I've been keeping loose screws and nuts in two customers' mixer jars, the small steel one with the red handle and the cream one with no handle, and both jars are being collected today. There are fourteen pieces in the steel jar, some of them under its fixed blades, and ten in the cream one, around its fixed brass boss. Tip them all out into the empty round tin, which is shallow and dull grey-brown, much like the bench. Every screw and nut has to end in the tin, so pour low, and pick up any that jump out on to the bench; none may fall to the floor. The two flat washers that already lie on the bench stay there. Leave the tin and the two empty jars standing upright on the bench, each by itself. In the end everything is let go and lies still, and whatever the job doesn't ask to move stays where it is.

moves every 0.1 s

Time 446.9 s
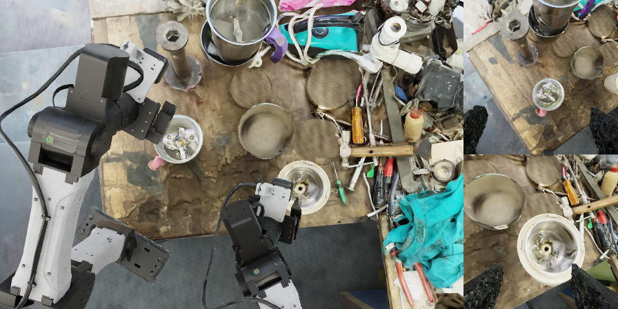C583 R527752263537569563593475472062 L464698301524588540587498451094

R495512511505500494500
R500512509504500494500
R501516507502499494500
R501515506500499494500
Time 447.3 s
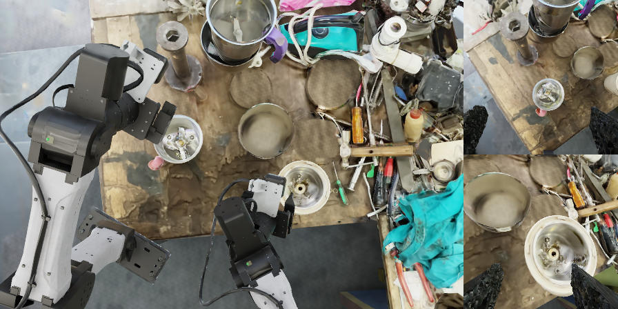C583 R526757265538567564592473473062 L464698301524588540587498451094

R501512505501499494500
R501509505501499494500
R501508503501499495500
R501508502500499495500
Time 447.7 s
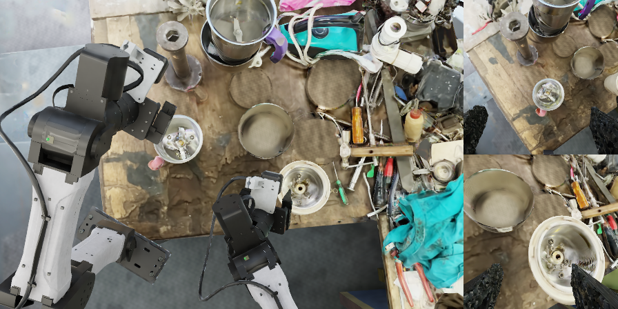C583 R525760267538566564592472474062 L464698301524588540587498451094

R502509501500499494500
R502509501500499494500
R502507500500499495500
R502504500500499495500
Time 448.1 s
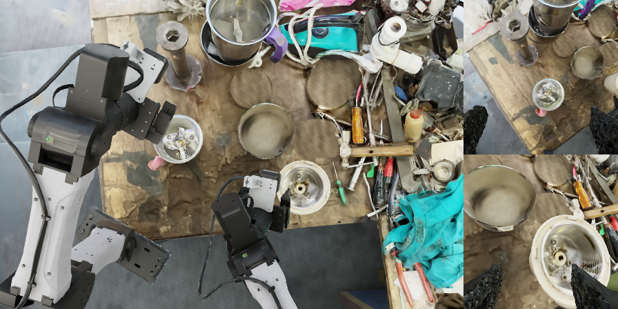C583 R525762268539566564592470475062 L464698301524588540587498451094

R503501499501500496500
R503502498500500496500
R503502498500500496500
R503502498500500496500
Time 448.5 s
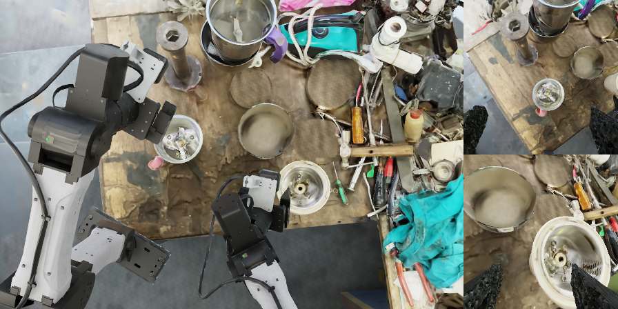C583 R525762268539565565592470476062 L464698301524588540587498451094

R503502498500500496500
R502501498
hold
hold
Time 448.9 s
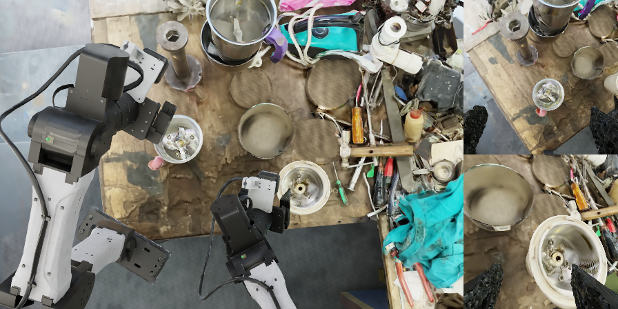C583 R526762267541564565591467476062 L464698301524588540587498451094

hold
hold
R506511508
R511519514
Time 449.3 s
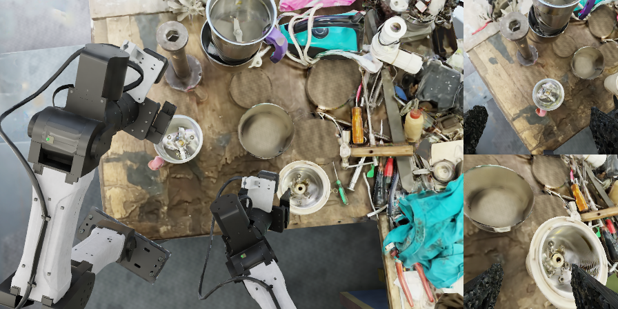C583 R526764268541564565591466476062 L464698301524588540587498451094

R514523518
R514520518
R507511517502499504500
R502509515502498505500
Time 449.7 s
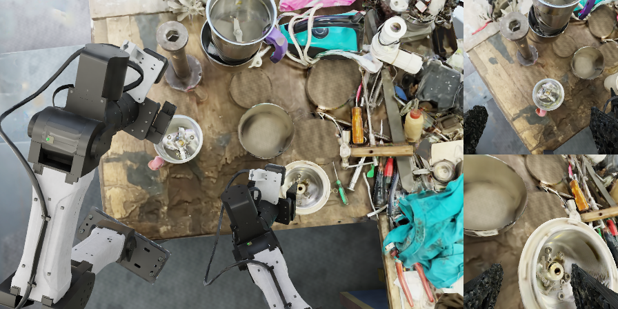C583 R531770272544563564589463475062 L464698301524588540587498451094

R501509513501498505500
R502511512500498504500
R502510510500499504500
R502508510500499504500
